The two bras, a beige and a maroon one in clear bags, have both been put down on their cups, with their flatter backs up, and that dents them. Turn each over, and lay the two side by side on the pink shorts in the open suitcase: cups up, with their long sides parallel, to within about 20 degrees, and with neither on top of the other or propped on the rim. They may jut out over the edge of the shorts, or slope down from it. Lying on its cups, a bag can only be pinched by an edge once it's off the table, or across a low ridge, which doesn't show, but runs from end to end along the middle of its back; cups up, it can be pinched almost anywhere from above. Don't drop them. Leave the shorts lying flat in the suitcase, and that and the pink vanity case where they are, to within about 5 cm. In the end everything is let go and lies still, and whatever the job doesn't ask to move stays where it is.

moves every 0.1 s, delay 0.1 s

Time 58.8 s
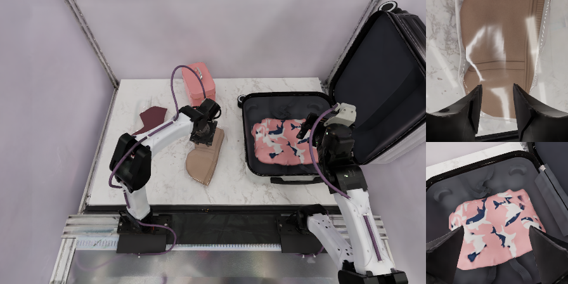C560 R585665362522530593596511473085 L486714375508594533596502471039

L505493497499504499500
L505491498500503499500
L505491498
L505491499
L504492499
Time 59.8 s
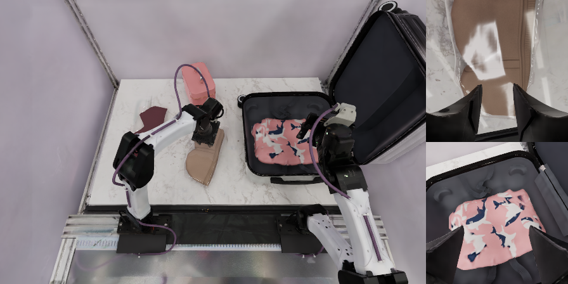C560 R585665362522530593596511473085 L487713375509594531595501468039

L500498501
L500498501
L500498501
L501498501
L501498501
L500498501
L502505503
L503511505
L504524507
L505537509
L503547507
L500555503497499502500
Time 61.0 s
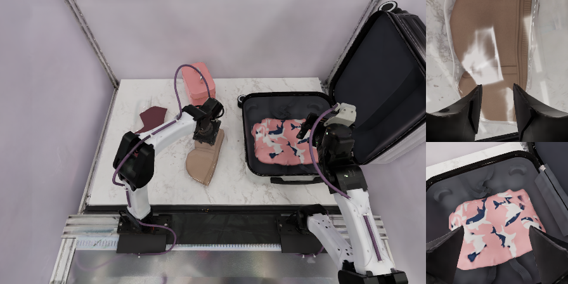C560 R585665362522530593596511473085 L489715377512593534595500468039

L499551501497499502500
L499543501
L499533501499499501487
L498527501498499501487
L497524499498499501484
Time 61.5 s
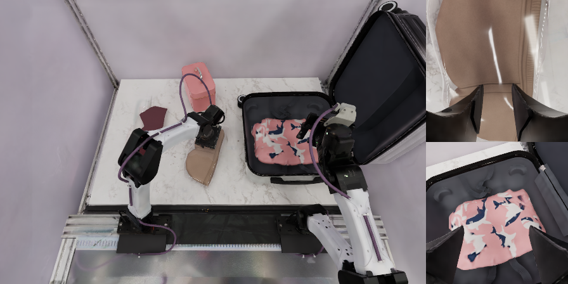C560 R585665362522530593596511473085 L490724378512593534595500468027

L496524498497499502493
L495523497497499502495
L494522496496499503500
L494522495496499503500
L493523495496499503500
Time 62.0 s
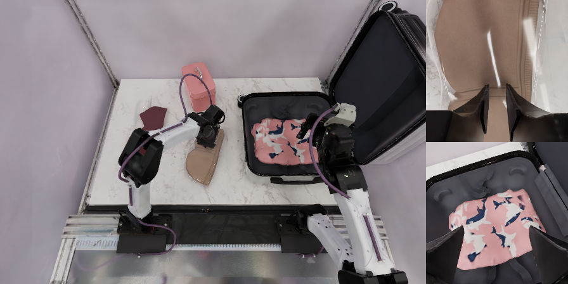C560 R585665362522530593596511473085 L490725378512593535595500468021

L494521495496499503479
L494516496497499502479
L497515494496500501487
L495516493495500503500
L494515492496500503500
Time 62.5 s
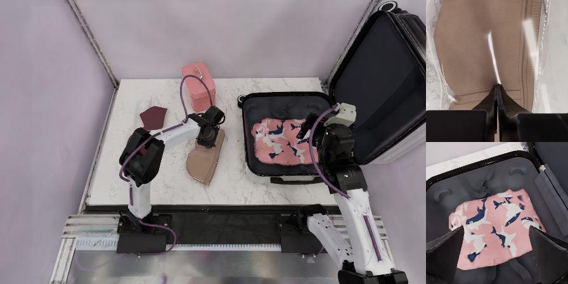C560 R585665362522530593596511473085 L491726379513593536595499467000

L494516492496499503500
L494516492495499503500
L493516492495499504500
L493515492495499504500
L493515492495499504500
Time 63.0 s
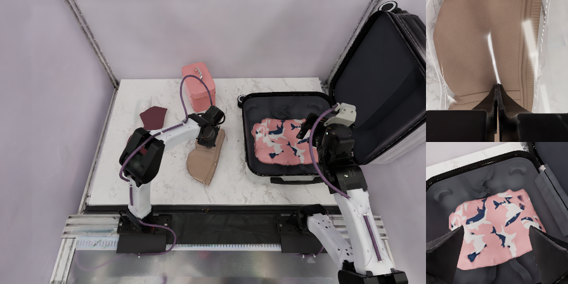C560 R585665362522530593596511473085 L491726379514592536595499467000

L493515491495499504500
L493515491495499504500
L493515491495500504500
L492515491495500504500
L492515491495500504500
L492515490495500504500
L492515490495500504500
L492515490495499504500
L491515490495499504500
L491503488494499505538
L490491486494500505538
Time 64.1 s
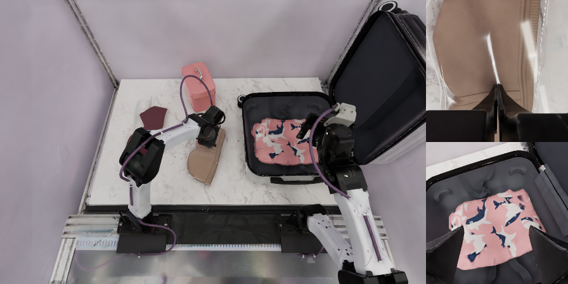C560 R585665362522530593596511473085 L492726379515592536594497467005

L488479484494499505532
L484469484495499506500
L485458485497499505500
L489447489499499503500
L496447498503499500500
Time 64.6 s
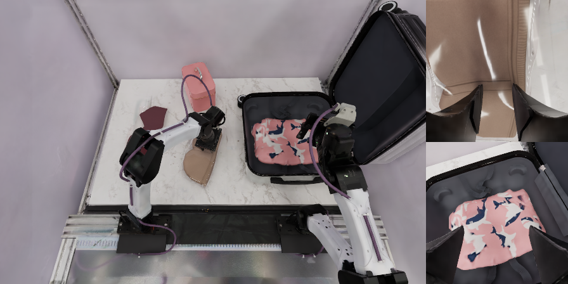C560 R585665362522531593596511473085 L488724373509596527594500467037

L498453503506499498500
L497465502505499498500
L497473501504498499500
L498475502504499499500
L499475504505499498500
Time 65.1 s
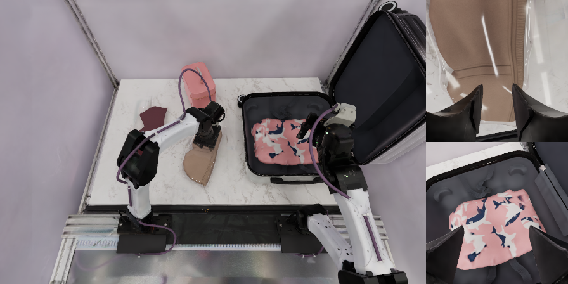C560 R585665362522531593596511473085 L488718373509596527594500467037

L500476505506499498500
L501480505505499498500
L501489504503499499500
L500499502
L499506499
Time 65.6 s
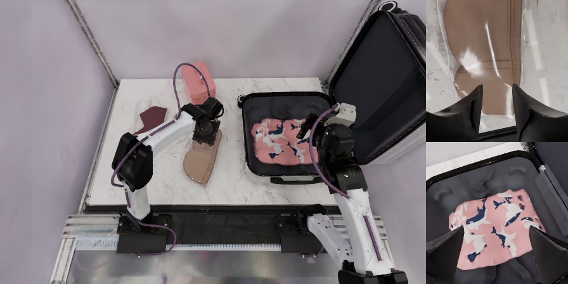C560 R585665362522531593596511473085 L488711374511594532595500468037

L499506499
L500506499
L500506499
L500506499
L500506499
L500506499
L500506499
L500505499
L500504499
L500502499
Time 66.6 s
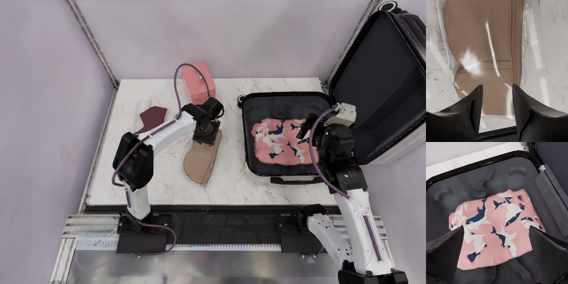C560 R585665362522531593596511473085 L488712374510594532595500468037

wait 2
L498508502
L497514504
L495527508500499500500
L496535511
L496539513
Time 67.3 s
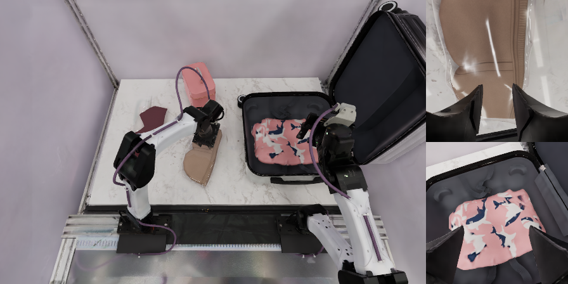C560 R585665362522531593596511473085 L487718374508595530595501469037

L498536513503500498500
L502527512504500497500
L504520512504501497500
L505512512504501497489
L503513509503501498489
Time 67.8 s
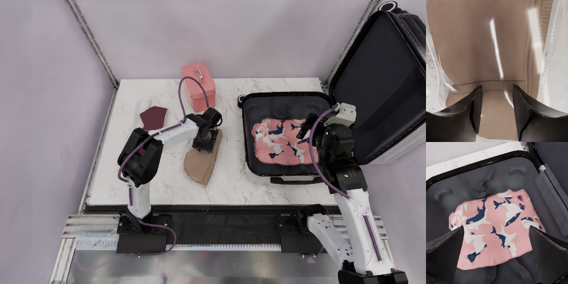C560 R585665362522531593596511473085 L486728375509595530595501470035

L501513507502501498485
L499513504500501500493
L498512503500501500495
L498511501
L497511500
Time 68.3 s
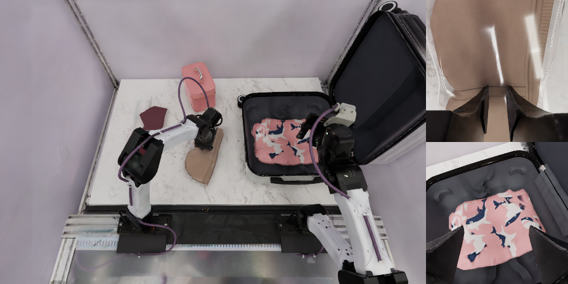C560 R585665362522531593596511473085 L487728377510594533595500470021

L497511500
L497510499498501501479
L496509499498501501479
L496509498498501501487
L496508498498501501488
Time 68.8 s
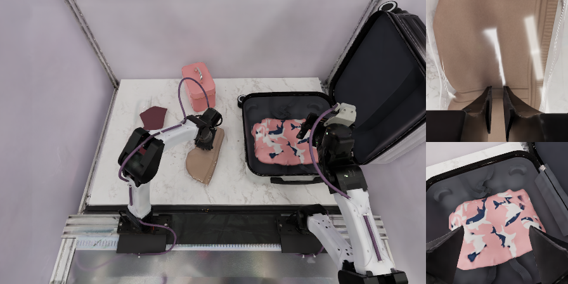C560 R585665362522531593596511473085 L487729377511594534595500470013

L496508498498501501488
L496508498
L496508498
L496508498
L496508498
L496508498
L496508498
L496508498
L496508498
L496508498
L496508498
L496508498
L497508498
L496508498
R494500502499497504460 L497498498
R488501504497495507460 L497488498
R478502508495490514460 L498471498497500499490
R469502512492487519480 L498454499497500496490
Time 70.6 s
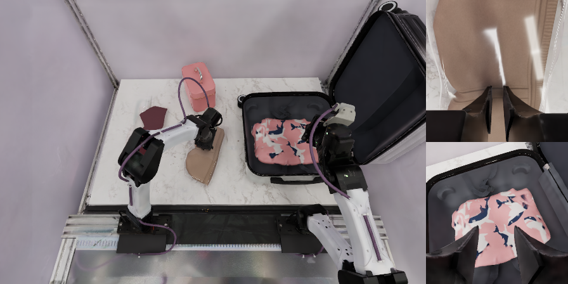C560 R582666363517533593596515477043 L487728377510594533595500469013

R460499515491483525484 L500445500496498485490
R452498515490480529494 L504439502497496474490
R448498514489478532500 L507436502498495465490
R446497513489477534500 L512432501499495460490
R444495513489476534500 L517435498498496457490
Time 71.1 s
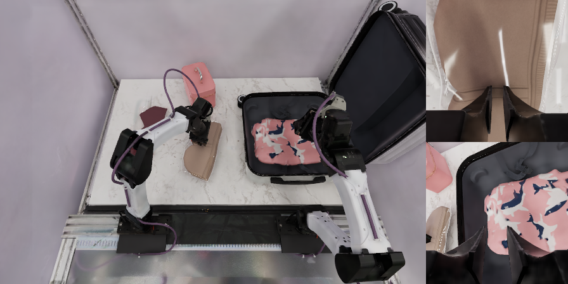C560 R569669370486547587590542492027 L484716378528592528595478477013

R443492512489476535500 L521438499498496456490
R443489512491476535500 L523438501498496455490
R443483513493476535500 L524435502499496454490
R444480514494477535500 L525430503501497453490
R444479514494477535500 L525426503502497453490
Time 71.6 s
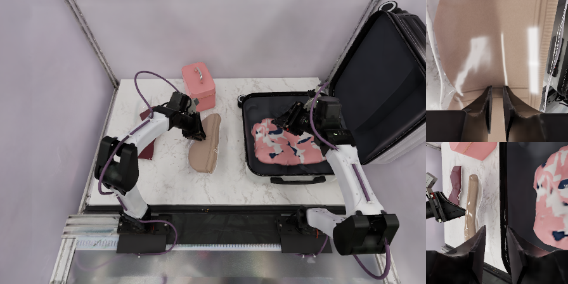C560 R552674375450550571571571499027 L487707378558577525581442490013

R444479512495476536500 L524423504503497452490
R443478510495476536500 L523421504504497452490
R442480507495475536500 L522419504504497452490
R443485503494475536500 L520417505505498453490
R448489500493476533500 L518416505506498455490
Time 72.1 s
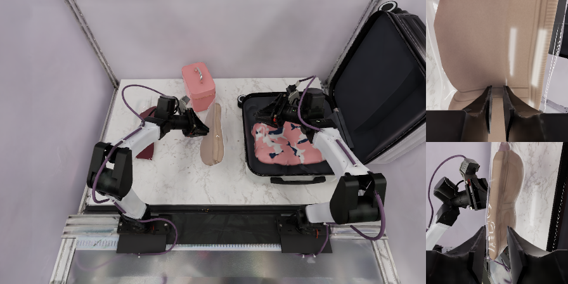C560 R531673382417527548532595502027 L493695380585542531542410506013

R454489498493478530500 L514417504508499458490
R465485497497482525500 L510424502509500465490
R474483495499485520500 L507432500509501471490
R485485493501490514500 L505447498509502480490
R492487493502493508500 L503461496508503487490
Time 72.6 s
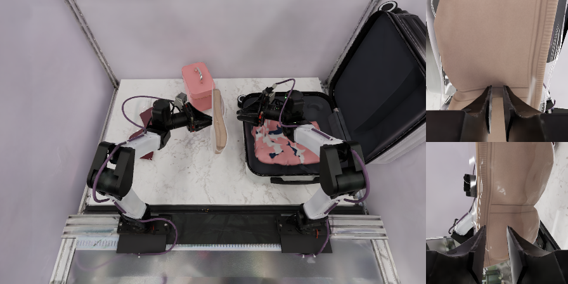C560 R519674384405507531506600496027 L497680383592511538509401507013

R496492494502496505500 L503470494507503492490
R497496495501497502500 L502475493507504495490
R497500495500497501500 L502479493506504496490
R497503496 L502480493506503497490
R497503496 L502482494506503497490
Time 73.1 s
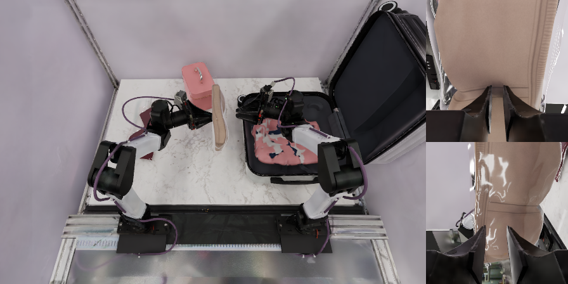C560 R518670383404501528500600499027 L497676383593504537502400505013

R498504498 L501485496505502498490
R499504499 L500487498504501499490
R500503500 L500489499503500499490
L500490500503500500490
L500491500
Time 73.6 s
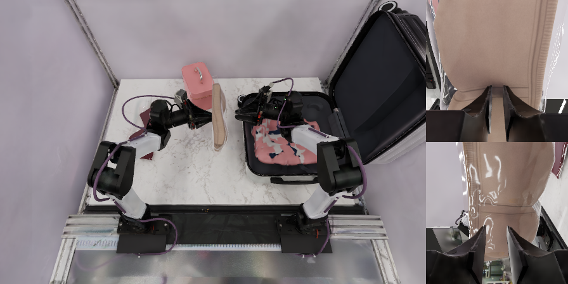C560 R517671382403501526500600498027 L497673382593501536500400503013

L500493501
L500497502
hold
L500503501
L500504501
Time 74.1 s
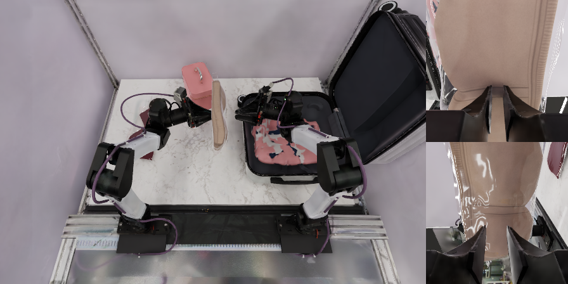C560 R517671382403501526500600498027 L497671382593500536500400500013

L500503501
L500502501
hold
hold
hold
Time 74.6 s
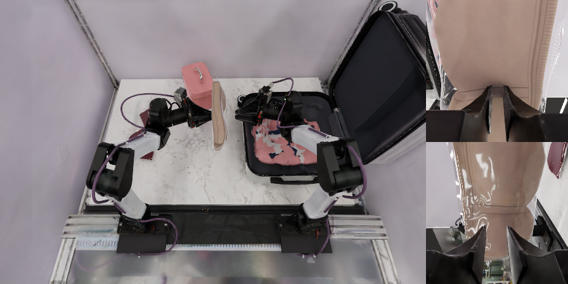C560 R517671382403501526500600498027 L497672382593501535500400501013

R495502502
R489503503
R482505505
R477505506
R478500508
R481493509504503501500
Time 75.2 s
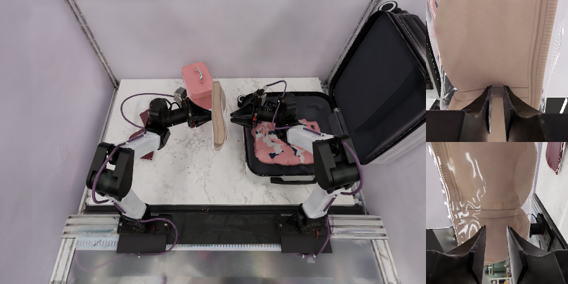C560 R511676381403503523502600493027 L497672382593501535500400501013

R483487509506503502500
R485484510506503502500
R486484509506503502500
R487485509505502502500
R490485508505502502500
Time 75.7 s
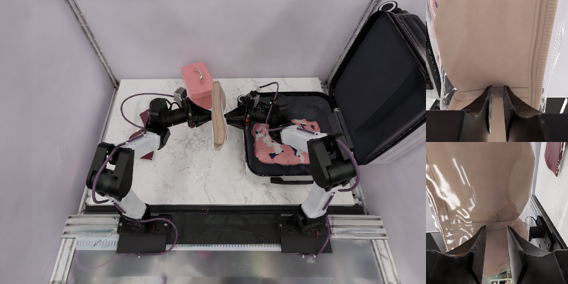C560 R506677381403504524502600494027 L497672382593501535500400501013

R492485509505502502500
R495485508505502502493
R497485508505502502493
R497485507505502502494
R497485507505502502500
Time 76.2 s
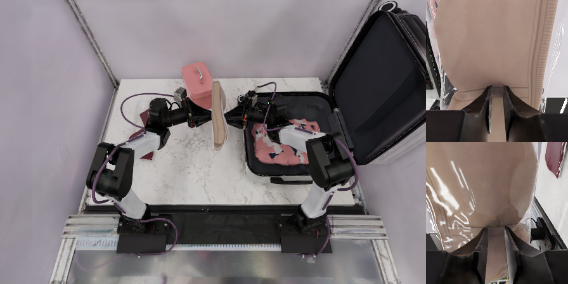C560 R504676382403504525502600494021 L497672382593501535500400501013

R497485507505502502500
R498486506504501502500
R499488505504501502500 L500503500
R500490503503501502500 L500505499
R500492502503501501479 L500506498
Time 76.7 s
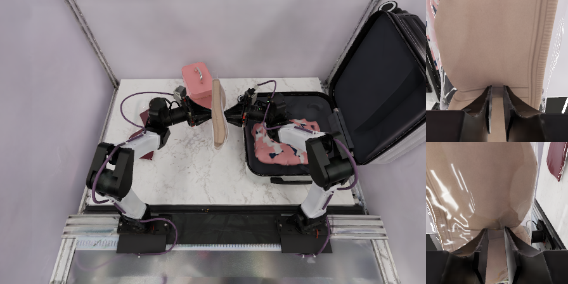C560 R504675383403503525502600496021 L497670383593499536500400498013

R500493501502501501479 L500507498497500500490
R500492501503500501487 L500509498496501501490
R500492501503500501490 L501510497496501501490
R500492501503500501490 L501510497496501501490
R500492500503500501490 L500510497496501501490
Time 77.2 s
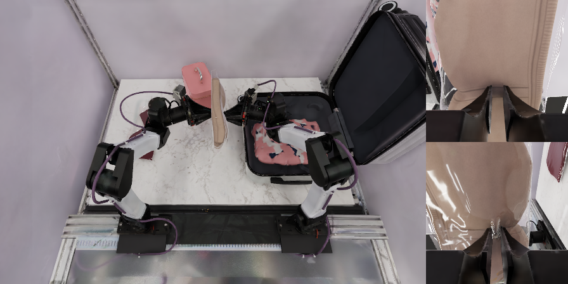C560 R504675383403503526502600496011 L497669383593498537499400497013

R500493500 L500510497496501501490
R500493500 L500510497496501501490
R500493500 L500510497496501501490
R500493500 L501510497496501501490
R501493501 L501509498496501501490
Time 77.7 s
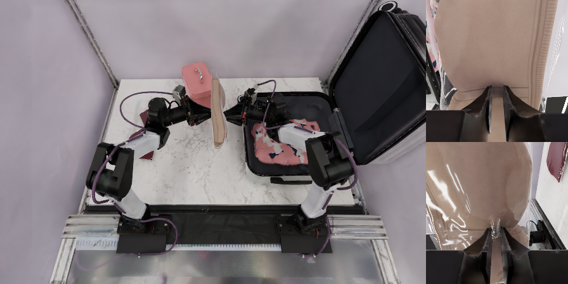C560 R504675383403503525502600496011 L497669383593498537499400497013

R501493501 L501509498496501502490
R501493501 L501508498496501501490
R501493501 L501508498497501501490
R501494501 L501508498496501502490
R501495500 L501509498496501502490
